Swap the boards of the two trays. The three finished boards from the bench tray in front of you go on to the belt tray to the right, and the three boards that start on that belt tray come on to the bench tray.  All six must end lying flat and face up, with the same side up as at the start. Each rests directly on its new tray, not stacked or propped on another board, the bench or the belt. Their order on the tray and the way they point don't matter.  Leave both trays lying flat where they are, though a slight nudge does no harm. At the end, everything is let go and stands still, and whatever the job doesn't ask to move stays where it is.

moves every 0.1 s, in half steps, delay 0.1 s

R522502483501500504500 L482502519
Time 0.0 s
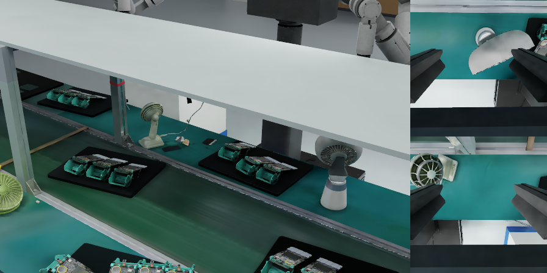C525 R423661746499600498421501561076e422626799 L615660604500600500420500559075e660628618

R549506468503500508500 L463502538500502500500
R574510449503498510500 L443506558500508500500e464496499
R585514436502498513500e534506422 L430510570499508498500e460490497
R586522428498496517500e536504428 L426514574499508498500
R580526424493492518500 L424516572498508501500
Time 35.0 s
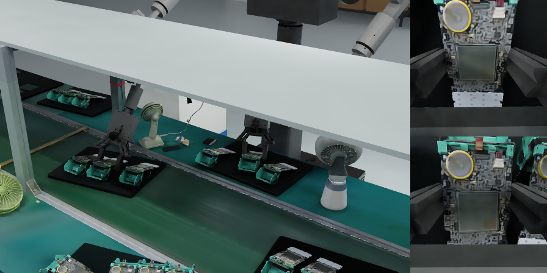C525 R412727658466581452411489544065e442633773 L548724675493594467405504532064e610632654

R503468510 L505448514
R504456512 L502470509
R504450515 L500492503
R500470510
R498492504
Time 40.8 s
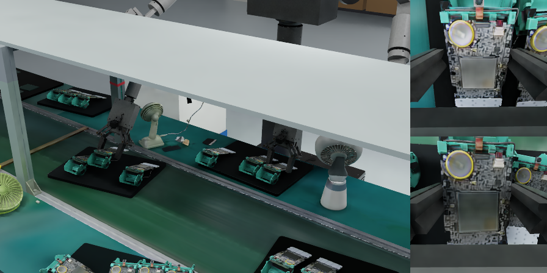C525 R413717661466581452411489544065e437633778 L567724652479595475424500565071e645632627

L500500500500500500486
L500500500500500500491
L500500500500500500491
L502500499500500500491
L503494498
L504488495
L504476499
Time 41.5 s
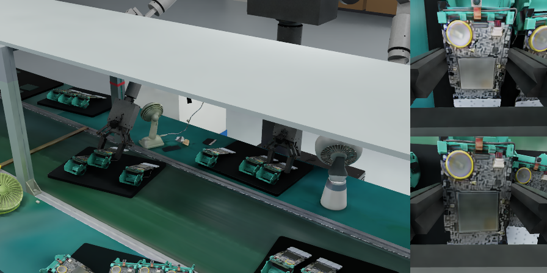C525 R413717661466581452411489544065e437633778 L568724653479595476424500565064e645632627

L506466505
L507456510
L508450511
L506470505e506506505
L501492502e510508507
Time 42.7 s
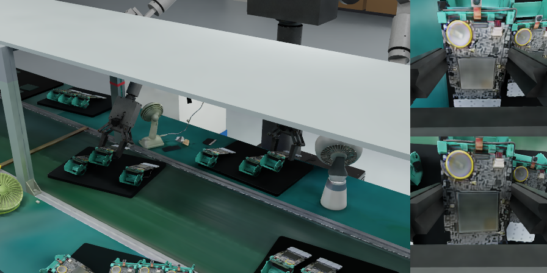C525 R415714663465580452411488544065e437633780 L570711655479595476425500566064e646632626

R573440533496504508490 L537464492505496496490
R587446532493506508490 L558472477508494494490e553500487
R591452531492506506490 L573480467511492492490e572498486
R595454533491506504490 L565490471510492490490
R595454536491506504490 L549494478507494492490
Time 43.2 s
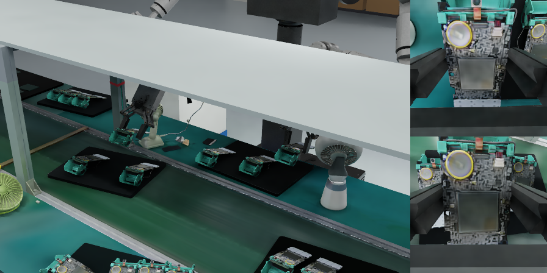C525 R435700671458575449414486550065e441638784 L583704650485597481421500562064e655630622

R593454540494506502490 L524496489
R591454544496506501490 L509500496e518512511
R586454550498506501490 Le513518518
R584452554500504500490
R583452557499504498490
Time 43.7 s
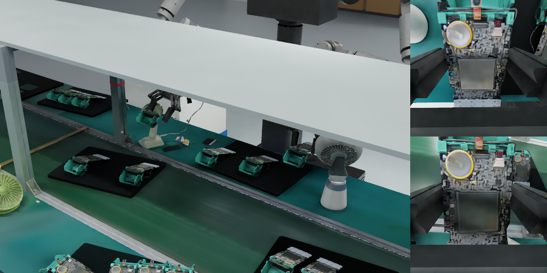C525 R458687683454572449418487555065e452644783 L588703648487598483420500560064e661630622

R583456560500504497490
R585460559504502495490
R585462559505502494490 Le509518518
R592470556507502492490 Le511520522
R599478551508500491490
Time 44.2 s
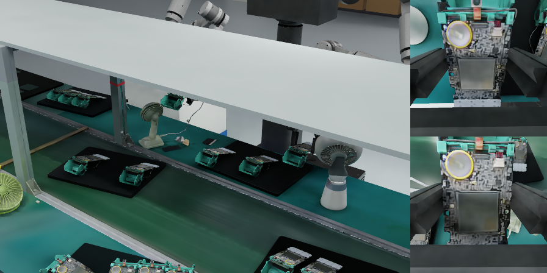C525 R480677700455576453419488558065e467647779 L588703648487598483420500561064e661632624

R603494540510496490490
R606508528510494490490
R607528512510494493490
R604542499508492494490 Le508518521
R598554486505490496490 Le510520523
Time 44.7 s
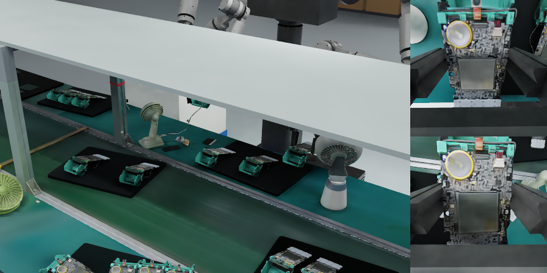C525 R507679706463583458416490554065e486648774 L588703648487598483420500561064e662633625

R593562480502490499490
R588566476498492501490
R584568472498492501490e538496494
R579570468497490502490e536492491
R576570465495490504490 Le508516521
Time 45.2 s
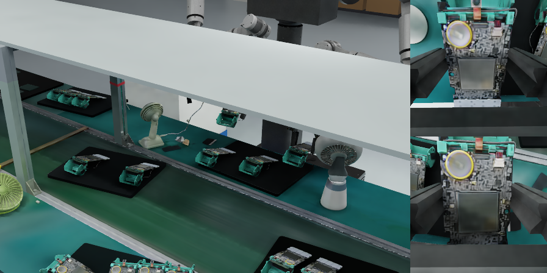C525 R530697701466583455412490547065e499648775 L588703648487598483420500560064e663635627

R561566471497492502490 Le510518523
R548558477498492501490
R522546483
R506534488
R500524493e510506517
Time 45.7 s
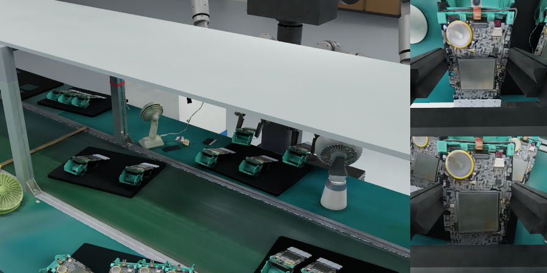C525 R541711693468581451410489542065e506647775 L588703648487598483420500560064e663637630

R499518496e512506519 Le506516521
R500508500 Le507514520
hold
hold
hold
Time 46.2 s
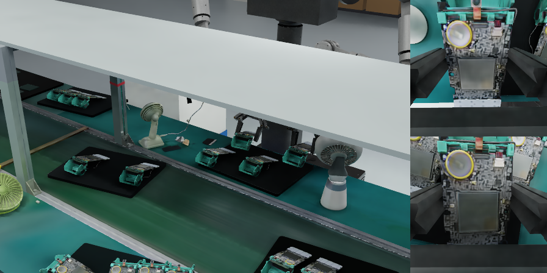C525 R541715693467581452410489543065e508648777 L588703648487598483420500560064e664638632

hold
R500518493
R500536487498500501490
R499540488
R499536488
R497528490
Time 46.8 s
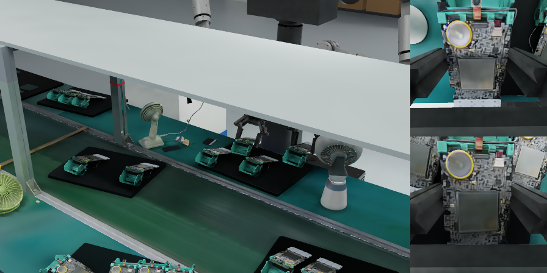C525 R541721691467581451410489543065e508647777 L588703648487598483420500560064e664639632

R497522492
R498516494e499500498
R498514497
R497506500500500500514
R494502502500500500510
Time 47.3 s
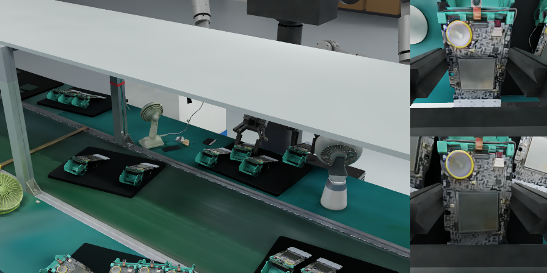C525 R540726689467581451410489543065e507647775 L588703648487598483420500560064e664639632

R496502501500500500509e506508518
Re509506518
hold
hold
hold
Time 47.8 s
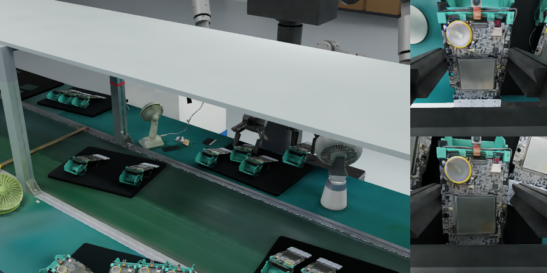C525 R539726689467581451410489542073e508647777 L588703648487598483420500560064e664639632

R505474506
R510450513
R490440510500502497500
R469438509502504493500
R433448498502512489500e446508501
R412456486504516485500e434506495
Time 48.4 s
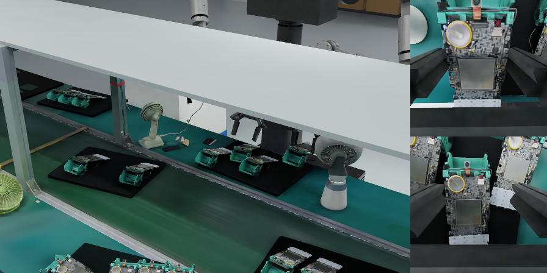C525 R536713691469582452411492544073e503648777 L588703648487598483420500560064e664639632

R402466476505524486500
R407468467503528488500
R433490471503522490500
R451508475502516493500e466488475
R475522484500508497500e474492482
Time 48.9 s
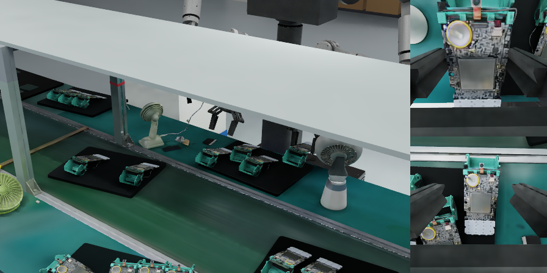C525 R515707685470587461420500561073e492647773 L588703648487598483420500560064e664639632

R486526488
R494522495
R496516495
R499508498
Re491498494
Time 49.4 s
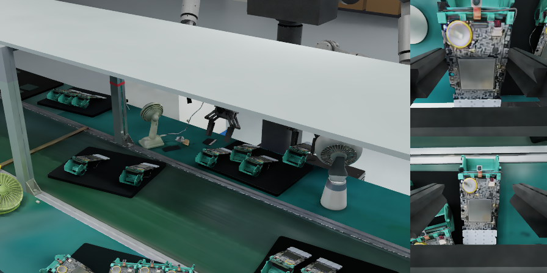C525 R513711682470587461422501562073e489646771 L588703648487598483420500560064e664639632

Re491498494
hold
hold
hold
R494520495
R486540488
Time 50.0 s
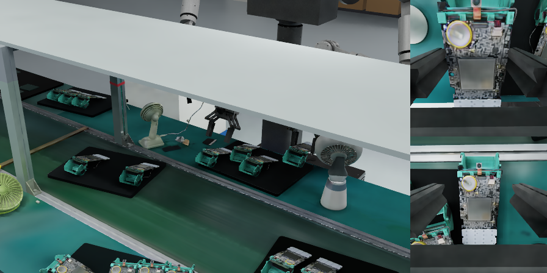C525 R513712682470587461422501562073e488646770 L588703648487598483420500560064e664639632

R486544488
R487540490
R491532492e490496490
R492526493502500499500e489494488
R495518494
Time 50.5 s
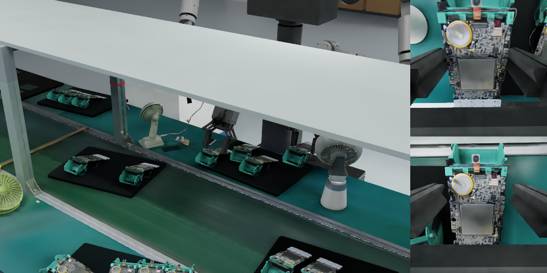C525 R510722680470587462422501562073e486646771 L588703648487598483420500560064e664639632

R498514497
R499506498500500500482
R500502500500500500482
R500500500500500500486
R500500500500500500491
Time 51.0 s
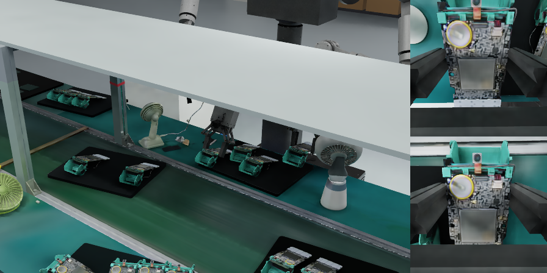C525 R509725679471588462422501562065e486646770 L588703648487598483420500560064e664639632

R500500500500500500491
R500500500500500500491
R498496501
R497490502
R499478506
R503466508
R507456510e485492486
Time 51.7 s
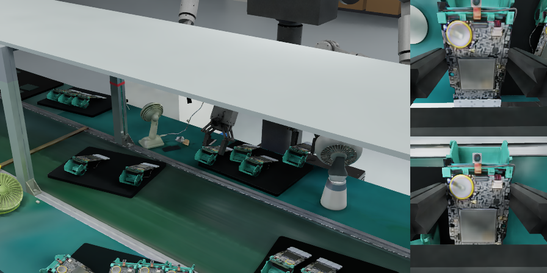C525 R509722680470588462422500562065e485646770 L588703648487598483420500560064e664639632

R510450510e485490484
R506470505
R501492502
hold
hold
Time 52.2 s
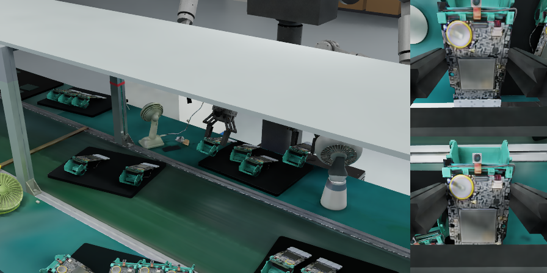C525 R511714682470588462422501562065e483644768 L588703648487598483420500560064e662639633

R504474512 L475500514
R508448524498502501490 L452500526500500503490
R506430548495502504490 L424500542
R503420570493502508490 L410502550497502502490
R495420579493502510490 L400500553495502504490e405518560
R484420578491502512490 L401500552e410514563
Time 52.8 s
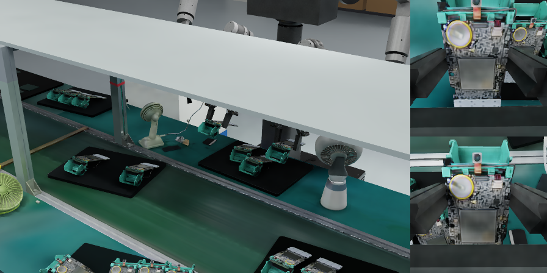C525 R511698693466585459423500563065e482645770 L571704657486597481421500561064e647641639

R458424564490502513490 L402500556498500504490
R436426551488502514490 L401500555496500505490
R411442522490500513490e432490499 L402504556
R398458497491500512490e416484501 L403504554497500502490
R391474475490500510490 L403504554496502505490
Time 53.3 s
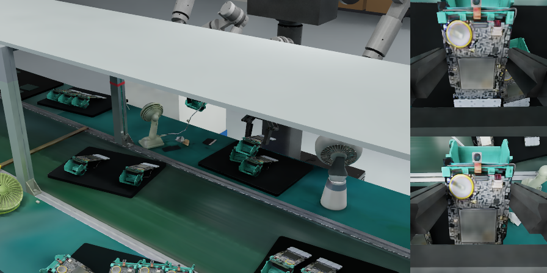C525 R496680706457577452423497564065e472645772 L546705670484596478420500560064e624641654

R389488463492500509490 L401506555496502505490
R394502452493500508490 L401510552e416456541
R398512444493498508490 L401512552498500504490e413448541
R404526440495498506490 L412524539495502504490
R409534436495498504490 L420536533
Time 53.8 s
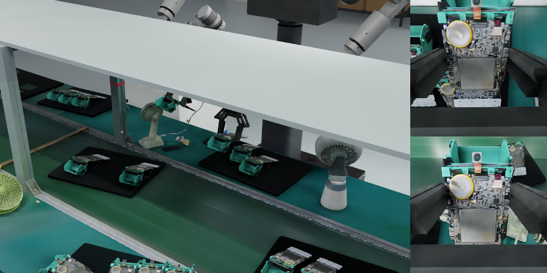C525 R469680694452570446423496563065e451641777 L521708683480595475421499561064e604632665

R417542433 L450546513
R418546432 L473550501e482482509
R423548431502496499490 L490546493e488486494
R425550431503496498490 L491532492
R424550432507496492490e482482489 L494522495
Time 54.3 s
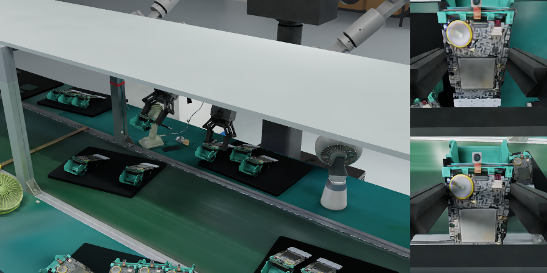C525 R448692676453569445421496562065e440636780 L512720685480595475421500562064e596626672

R425550431512496489490 L498516497
R422550434514496485490 L498508494501500502514e494490482
R425550434517494482490 L498500491501500502510e491484474
R427556437520496480490 L499496488498500501509
R433560438520496480490
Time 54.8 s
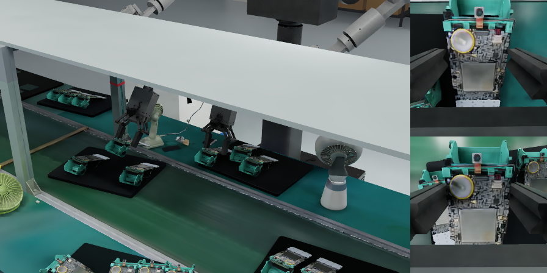C525 R428707659465581453418497557065e436629772 L511723683479595475421499561071e595625670

R458558454512498486490e541484439
R479556468503500490490e549500458 Le488486491
R494550482 Le487482490
R497538490
R495524494
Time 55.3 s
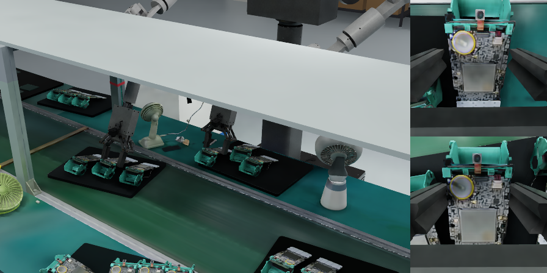C525 R418721651474588460417500555065e444625760 L511722683479594475421499562072e594623669

R500518493
R497510500500500500514
R495504504500500500510 Le487482490
R494502505500500500509 Le488482491
hold
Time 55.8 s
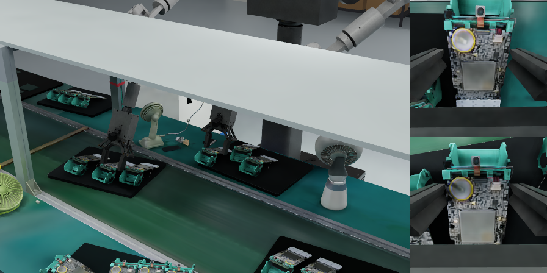C525 R418724649474587459417501555071e447625758 L511723683479594475421499561072e593622668

hold
hold
hold
hold
hold
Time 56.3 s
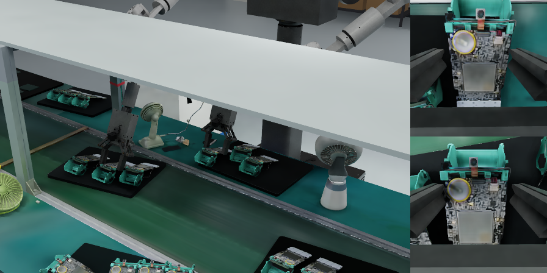C525 R417724650474587459417501555073e446625758 L511723683479594475421499562072e592621667

hold
hold
R505476506500500503500 L506476508
R510452513 L514454515
R506454515499504508500 L536442531499490498500
R505464514498508514500 L555438543499482498500
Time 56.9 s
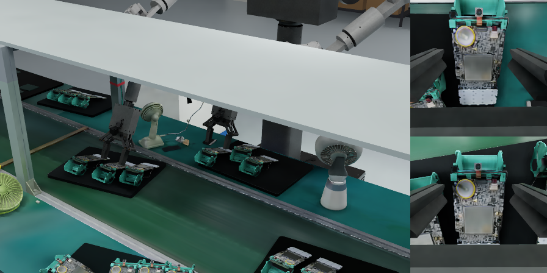C525 R419718651472587459417500556073e443625761 L514717685480594474420499560072e592620665

R497476512495508524500 L575450546499482498500e504502489
R488486514495510529500e528528511 L589466538499480498500e512510489
R464486525497504530500e514526522 L596478530499482498500
R441478532498500527500 L595484529499482498500
R415474540500498523500 L570502517499486498500
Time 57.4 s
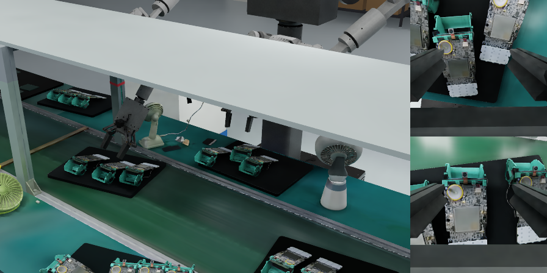C525 R415712655451576458422485561073e444630766 L535706696486595471410500544072e595623663

R405476544502496519500 L546518508502492499500
R420490533500496513500 L522526496
R437508523499498508500 L504530492
R461520512 L498524494e495494494
R481526502 L499516496e492490493
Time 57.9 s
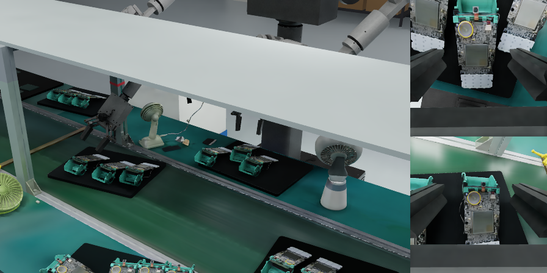C525 R395709663443570456424475560073e436630775 L543711697488595471408500539072e600627663

R490522497 L498506497
R495514496
R497506500
Re510506500
Re510506500
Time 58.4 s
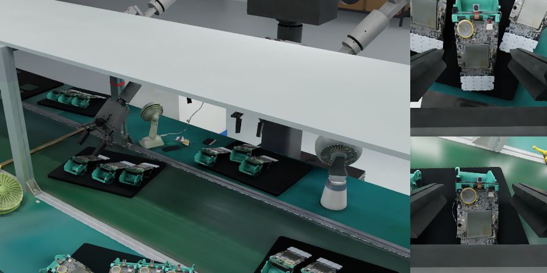C525 R393713663443569456424475560073e437630774 L543712696488595470408500539072e599626662

hold
hold
hold
R492520496 L500520493
R484540495502500499500 L496540485498500501500
R484544495 L496544485
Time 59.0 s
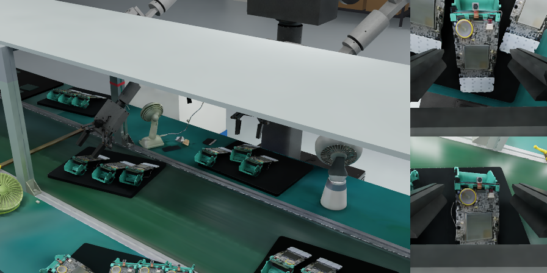C525 R391716663443570457424475560073e439631773 L543715695488595470408500539072e599627662

R485540494 L498542487
R489532496 L497532490
R492526496 L497524492
R495518496 L496518495
R496514498 L499514496
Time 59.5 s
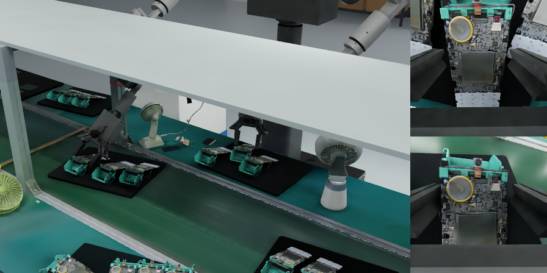C525 R388725662443570457424475560073e443632769 L542724692488595470408500538072e601628662

R499508498500498500482 L499508498500500500482
R502502499500498500482 L500502500500500500482e493494498
R500500500500500500486 L500500500500500500486e493492498
R500500500500502500490 L499500498500500500491
R500500500500500500490 L500500500500500500491
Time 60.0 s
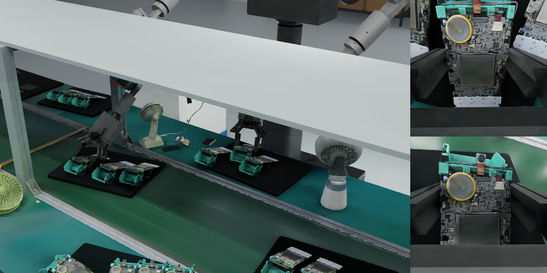C525 R387727662443570457423474559066e444632769 L542725692487594470408500539065e601628662

R500500500500500500490 L500500500500500500491
R496496505 L504480505
R494494509 L506460511
R498480511 L505450514
R503466510 L502448513
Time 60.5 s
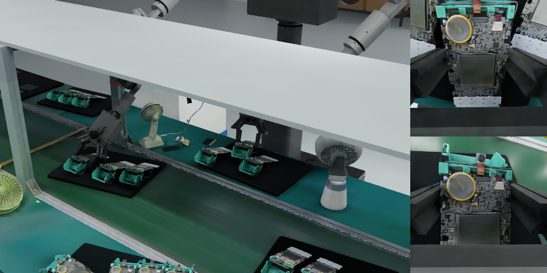C525 R387725663443570457423474559066e442632770 L543720693488594470408500539065e600627661

R506456511 L502470509
R507450512 L500492500
R502470509
R498492504e502506506
Re508506501
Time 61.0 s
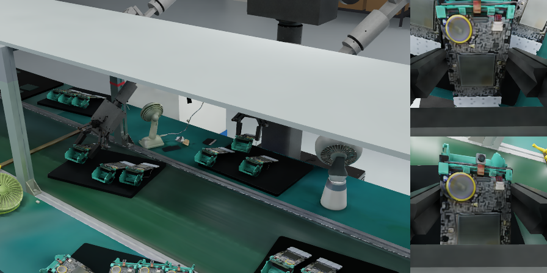C525 R389716665443570456423474559066e437631776 L543715695487595470408500539065e599626661

hold
hold
hold
R508478514502500503490 L505476504
R519456526504502505490 L510454507
R522458529504508505490 L530454480498506501490
